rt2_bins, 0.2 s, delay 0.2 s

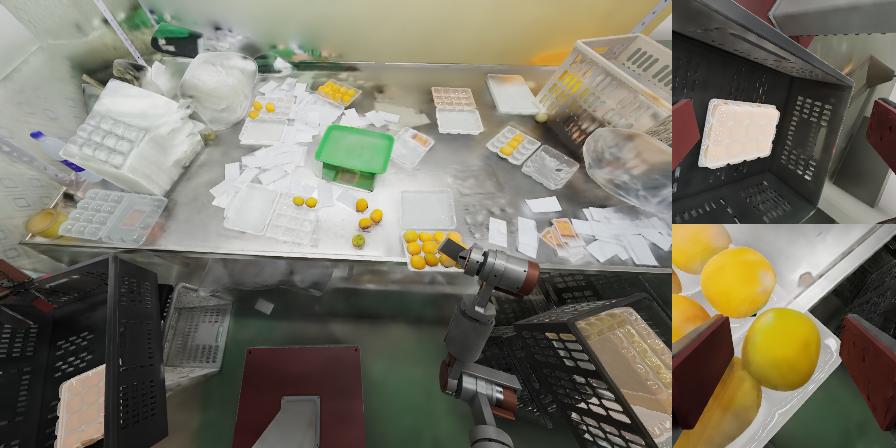R 543 -596 85, 27 -47 -84, -71 -68 15, 54. L 398 591 167, -52 -50 -70, -51 -48 72, 84. Camera 333 -175 764, 46 -1 -89, -2 -100 0

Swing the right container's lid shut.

0 132 128 144 129 127 128 94 128 128 128 128 128 128 1
